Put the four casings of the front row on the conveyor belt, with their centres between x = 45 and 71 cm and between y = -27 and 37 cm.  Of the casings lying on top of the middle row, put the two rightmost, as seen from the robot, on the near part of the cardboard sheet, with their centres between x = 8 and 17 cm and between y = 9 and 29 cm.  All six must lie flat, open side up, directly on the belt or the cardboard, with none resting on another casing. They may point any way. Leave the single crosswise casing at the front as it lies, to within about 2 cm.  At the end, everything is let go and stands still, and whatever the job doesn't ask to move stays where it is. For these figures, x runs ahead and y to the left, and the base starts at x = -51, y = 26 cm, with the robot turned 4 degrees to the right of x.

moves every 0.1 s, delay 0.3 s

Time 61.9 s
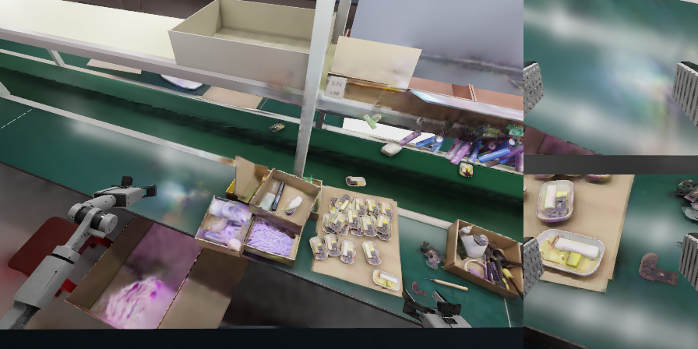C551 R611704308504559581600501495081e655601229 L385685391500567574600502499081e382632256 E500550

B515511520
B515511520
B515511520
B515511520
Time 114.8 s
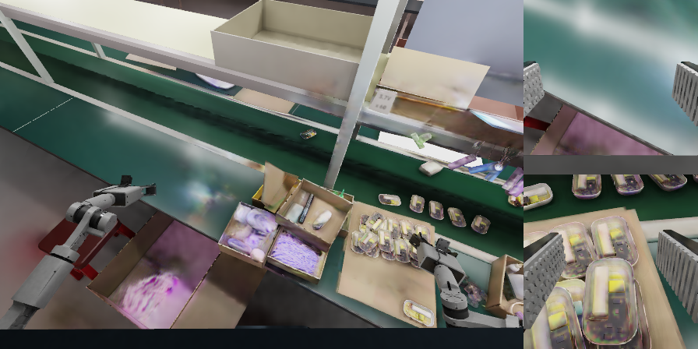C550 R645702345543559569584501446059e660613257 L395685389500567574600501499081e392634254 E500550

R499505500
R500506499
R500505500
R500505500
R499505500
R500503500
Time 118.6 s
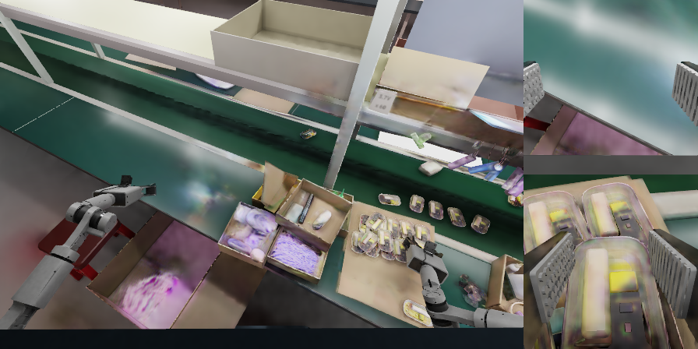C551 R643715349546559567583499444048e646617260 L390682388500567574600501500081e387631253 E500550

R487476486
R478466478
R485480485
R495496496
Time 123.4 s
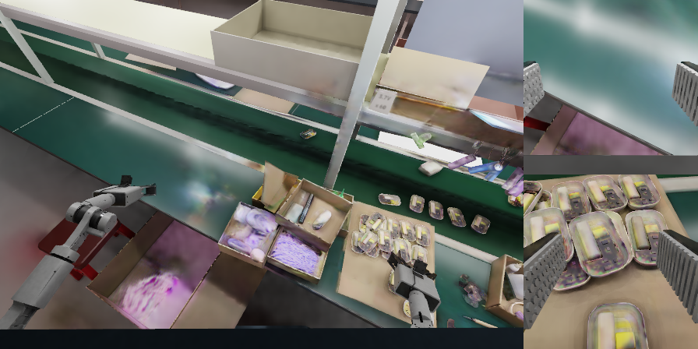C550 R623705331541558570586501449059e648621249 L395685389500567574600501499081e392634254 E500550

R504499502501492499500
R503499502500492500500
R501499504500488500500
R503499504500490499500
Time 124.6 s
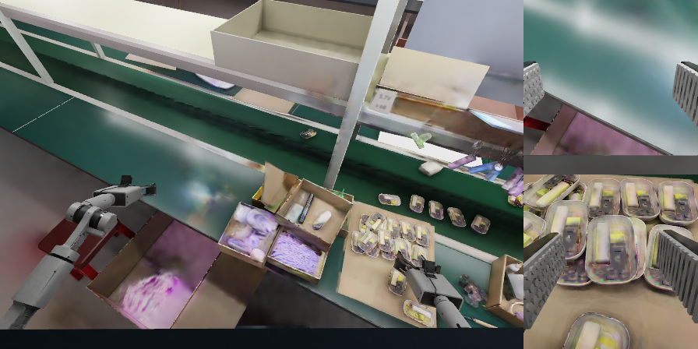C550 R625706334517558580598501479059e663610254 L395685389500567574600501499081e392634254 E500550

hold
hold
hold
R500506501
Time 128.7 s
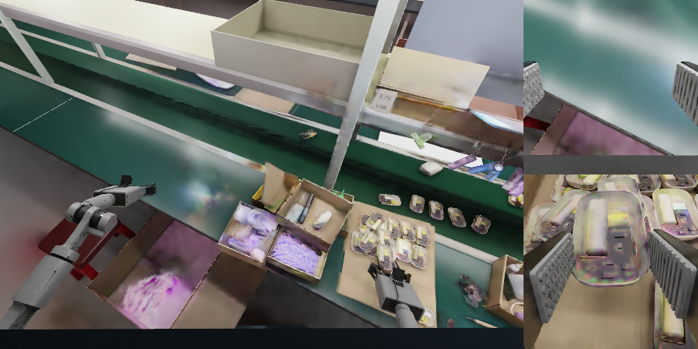C550 R603710327527557578594502466048e639625240 L395685389500567574600501500081e392634254 E500550

R498501498
hold
hold
hold
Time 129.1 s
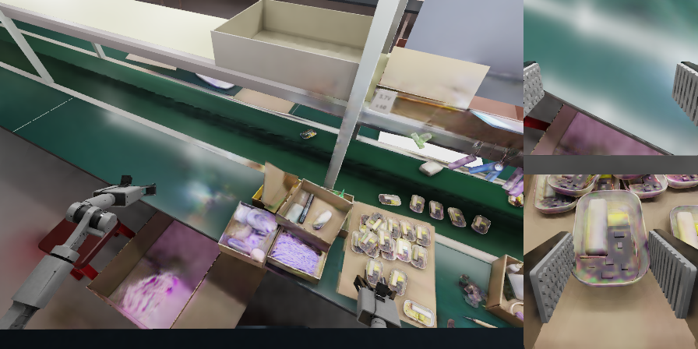C550 R595714319535558573590501457048e622629230 L395685389500567574600501499081e392634254 E500550

R500506500
R499512500
R499515500
R499510500
R500507500
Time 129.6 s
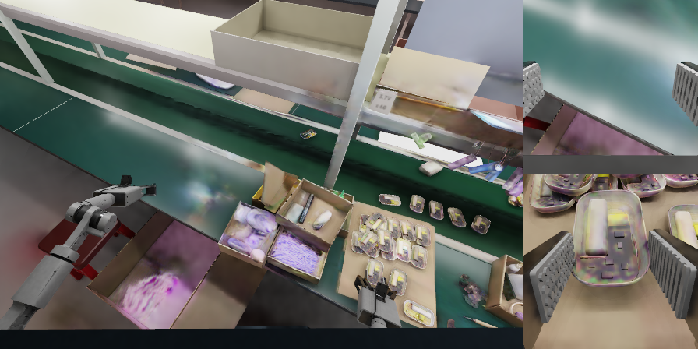C550 R596716319536558573590500456048e621629231 L395685389500567574600501499081e392634254 E500550

R500507501
R500505501500500500514e501501507
R500502500500500500514e503501505
R499500500501499500512
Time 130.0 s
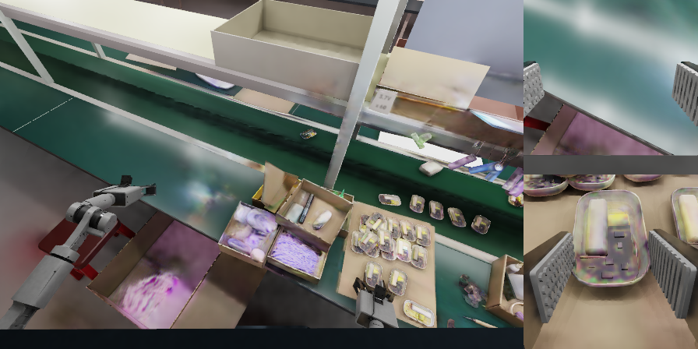C550 R595720319535558573590500457048e620630232 L395685389500567574600501499081e392634254 E500550

R500500500500500500506
hold
hold
hold
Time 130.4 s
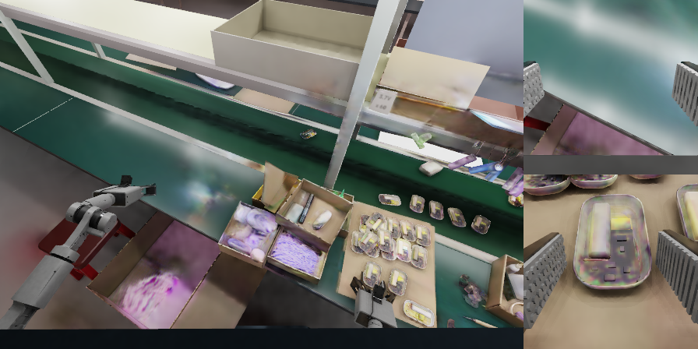C550 R595721319535558573590500457058e620630234 L395685389500567574600501499081e392634254 E500550

R500493500
R500486500
R498476496
R496468490
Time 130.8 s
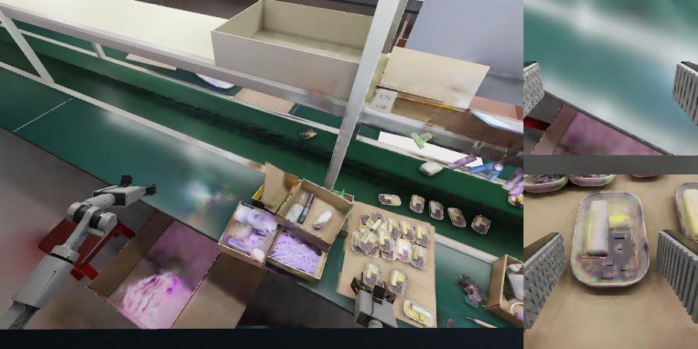C550 R595720319535558573590500456058e620630233 L395685389500567574600501499081e392634254 E500550

R493466486
R492466483
R495481489
R499496497e504499501
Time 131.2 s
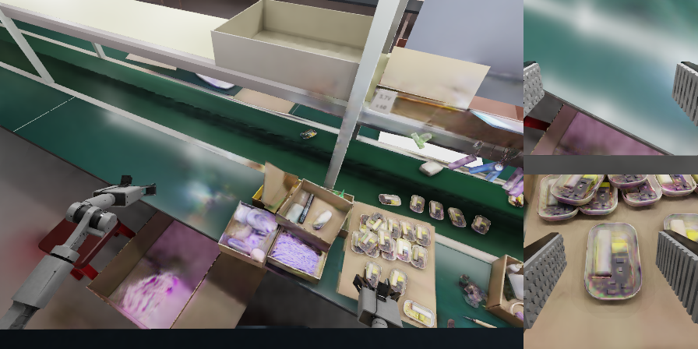C550 R594709317536558573590500456058e623628229 L395685389500567574600501500081e392634254 E500550

Re503501504
hold
hold
hold
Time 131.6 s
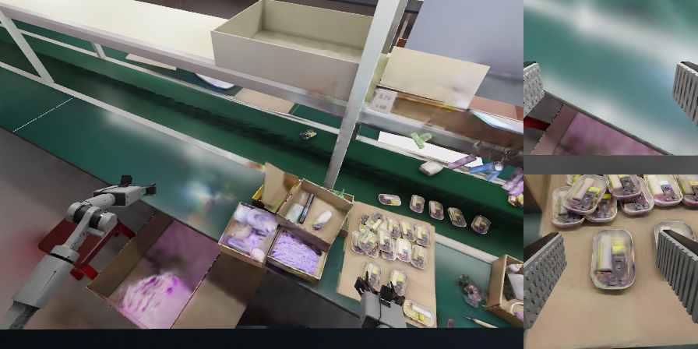C550 R592702313535558573590500456058e625627225 L395685389500567574600501499081e392634254 E500550

hold
hold
hold
hold
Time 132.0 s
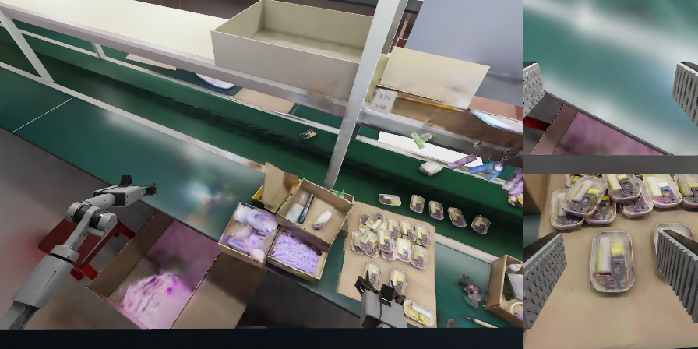C550 R592702314535558573590500456058e625627226 L395685389500567574600501500081e392634254 E500550

hold
hold
hold
hold
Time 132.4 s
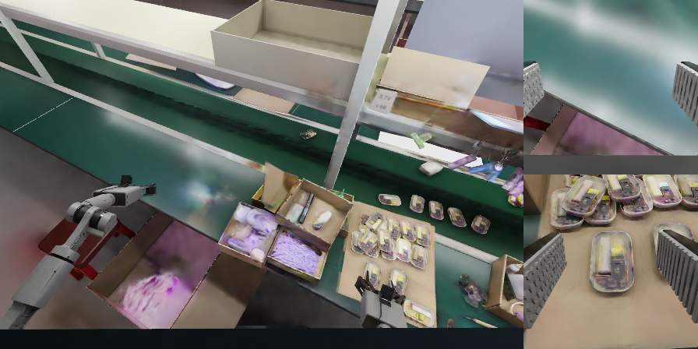C550 R592702314535558573590500456058e625627226 L395685389500567574600501500081e392634254 E500550

hold
hold
hold
hold
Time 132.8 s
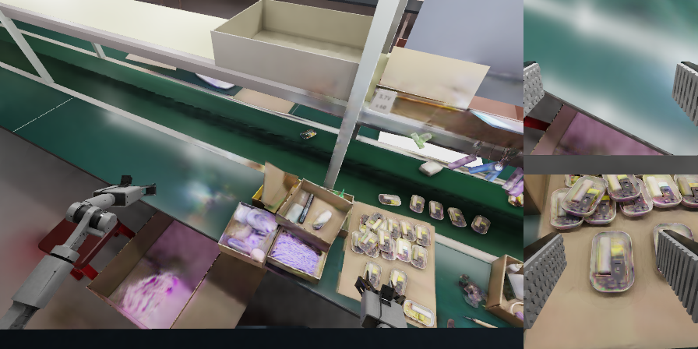C550 R592702314535558573590500456058e625627226 L395685389500567574600501500081e392634254 E500550

done
